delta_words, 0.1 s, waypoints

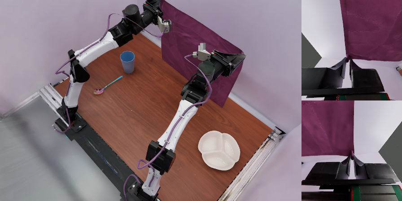R 342 674 594, 72 -16 68, -12 -99 -11, 8. L 40 676 930, 73 -15 67, 11 99 11, 9. Camera 1192, 0 86 51, 100 0 0

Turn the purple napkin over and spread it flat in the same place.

R right 5 down 8 away 4 tipnear 1 cw 1 close 8 L right 4 down 6 away 4 ccw 1 close 9
